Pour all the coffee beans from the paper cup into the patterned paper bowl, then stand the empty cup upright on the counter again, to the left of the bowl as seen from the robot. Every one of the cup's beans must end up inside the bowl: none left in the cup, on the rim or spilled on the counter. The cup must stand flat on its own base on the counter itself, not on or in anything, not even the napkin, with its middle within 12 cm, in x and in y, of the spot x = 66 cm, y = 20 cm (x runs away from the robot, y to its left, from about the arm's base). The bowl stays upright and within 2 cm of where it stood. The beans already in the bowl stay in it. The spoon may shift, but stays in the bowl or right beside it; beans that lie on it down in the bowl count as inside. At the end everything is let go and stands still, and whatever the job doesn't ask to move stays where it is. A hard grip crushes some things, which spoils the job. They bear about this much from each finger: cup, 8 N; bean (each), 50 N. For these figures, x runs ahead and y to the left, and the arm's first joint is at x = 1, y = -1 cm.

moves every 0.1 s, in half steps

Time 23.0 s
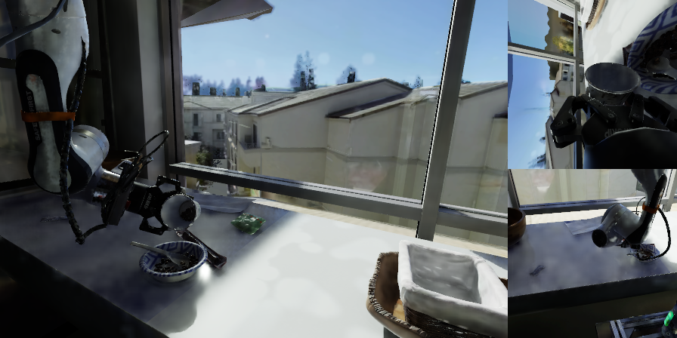C512 R460570418590537522470591472078e411440349

R514498480550520515500
R513496475550520515500
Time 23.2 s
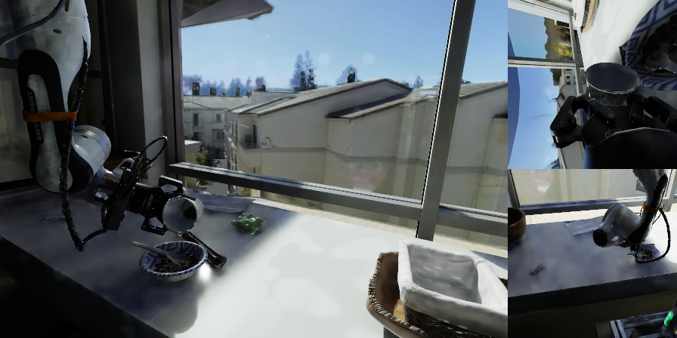C512 R462571417590537521466593486078e412440349

R510494472551518516500
R511492470552516513500
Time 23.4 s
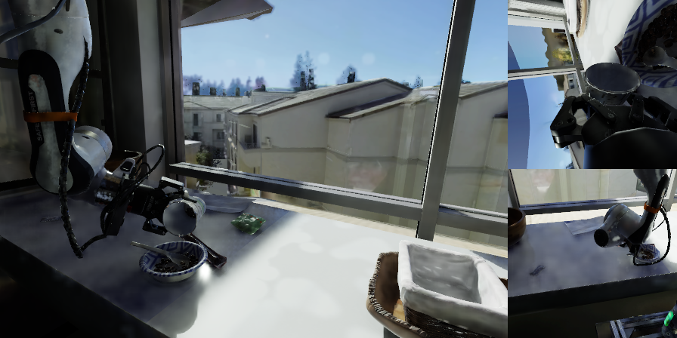C512 R463571416591537521462593499078e412440349

R509490468549514513500
R509490468546514513500
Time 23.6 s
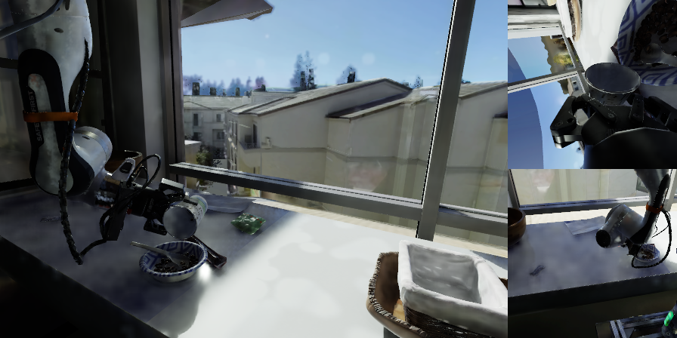C512 R464571414591537521460591512078e412439348

R508490469540512513500
R505488472537510512500
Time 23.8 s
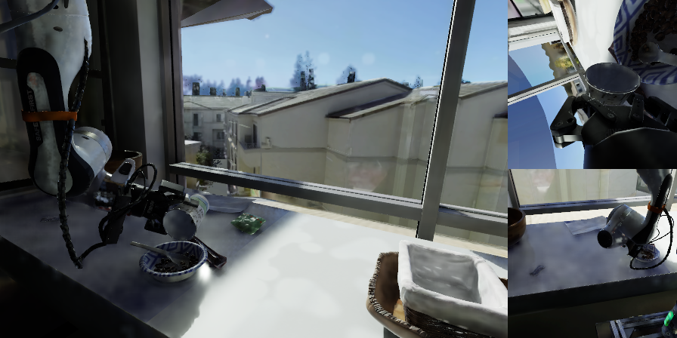C512 R464571413591536521459588523078e412439347

R503490473533508511500
R502490475530506511500
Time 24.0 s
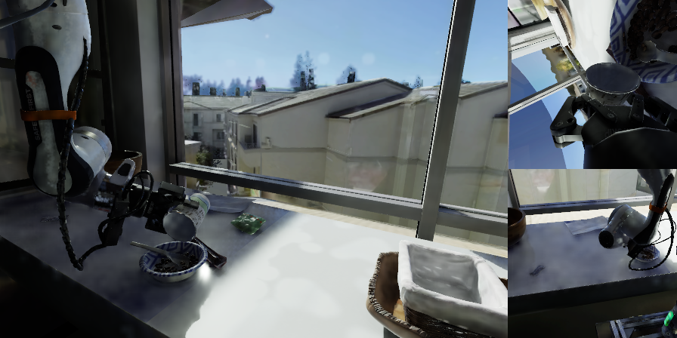C512 R465571412591536521459586531078e412438347

R502490475525506510500
R502492477524504509500
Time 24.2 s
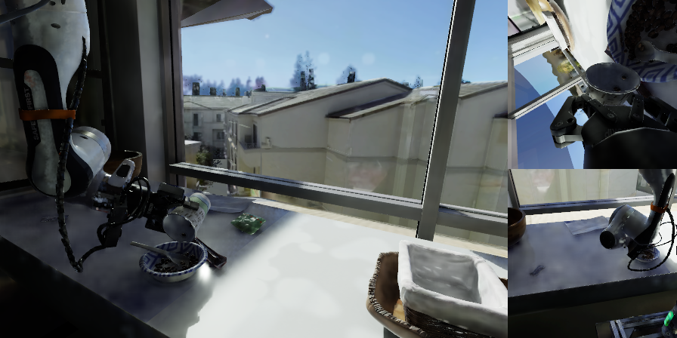C512 R465571411591536521458583537078e412438346

R502490477522504510500
R502492477522504510500
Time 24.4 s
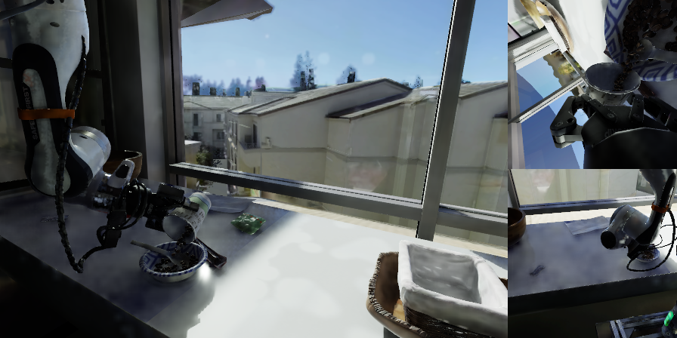C512 R465570410591536521458580542078e412438346

R502490477522504510500
R502490477522504510500
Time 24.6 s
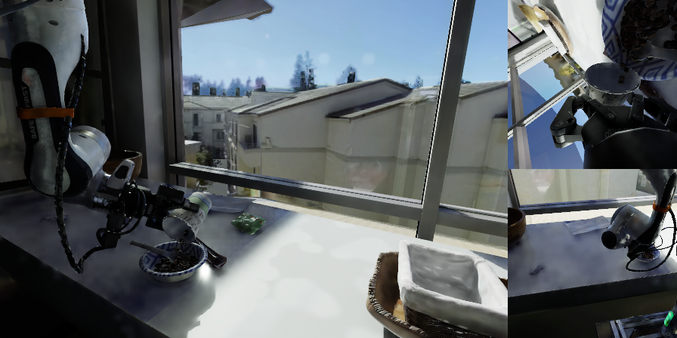C512 R466570409591537521458577547078e412437345

R500490476524504509500
R502490475524504509500
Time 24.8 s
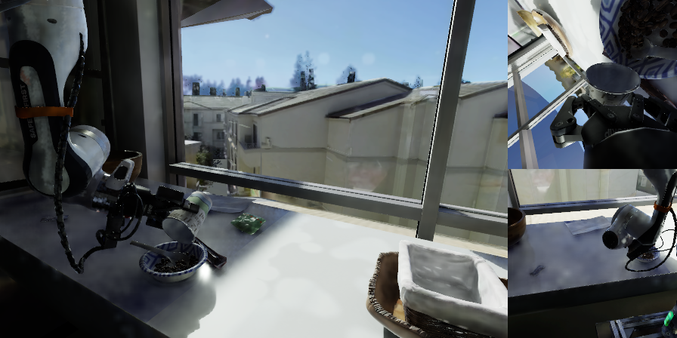C512 R466570408591537522458574552078e412437344

R499490472524506509500
R499490469525506510500
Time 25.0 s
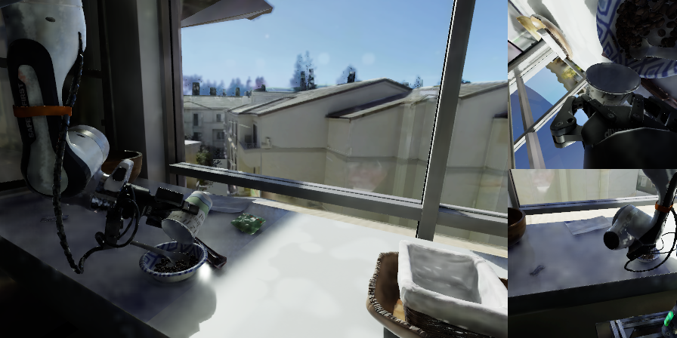C512 R466570407591536522458570557078e412437343

R499490469525506510500
R498490467528508510500
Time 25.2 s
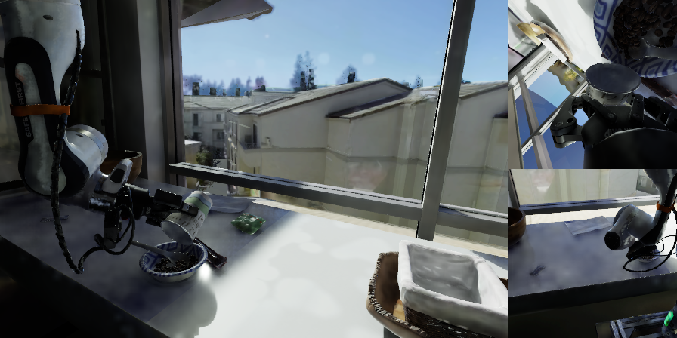C512 R466569406591536521458567561078e412436343

R499490472524506509500
R498490473525506510500
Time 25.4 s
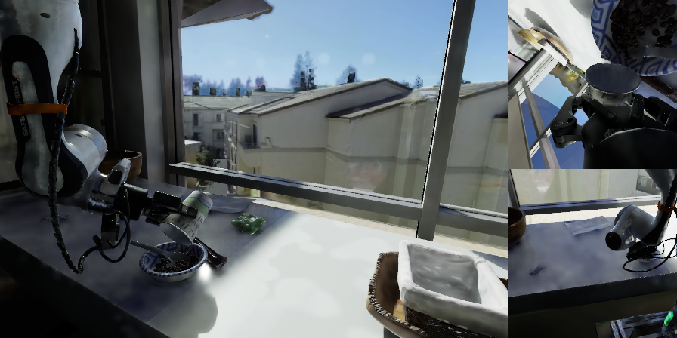C512 R466569404591536521460562568078e411436342

R496490471526506512500
R498492473525506510500
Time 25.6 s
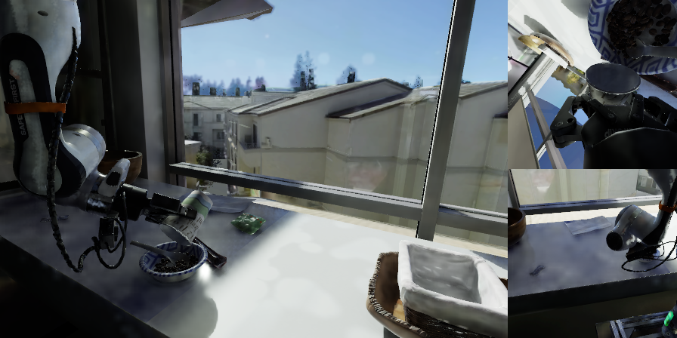C512 R466569403591536521460557572078e411435341

R497492476518502508500
R497494481511500506500
